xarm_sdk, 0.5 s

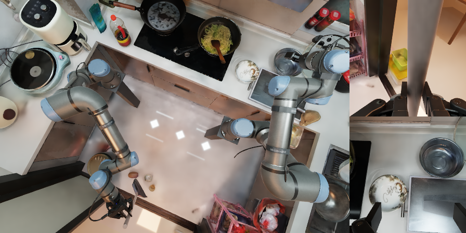R 376 -546 1246, 51 1 -86, 1 -100 0, 88. L -714 -70 1040, -55 -64 -53, -82 53 21, 21. Camera -243 -147 2030, 14 6 -99, 40 -92 0
right.set_servo_cartesian([375.5, -546.2, 1246.1, 179.9, -30.9, 0.9])
right.set_gripper_position(850)
left.set_servo_cartesian([-713.6, -69.8, 1040.1, 158.1, -55.0, -104.7])
left.set_gripper_position(200)

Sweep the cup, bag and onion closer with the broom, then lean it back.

left.set_servo_cartesian([-736.6, -86.3, 1036.0, 156.3, -54.4, -102.2])
left.set_gripper_position(0)
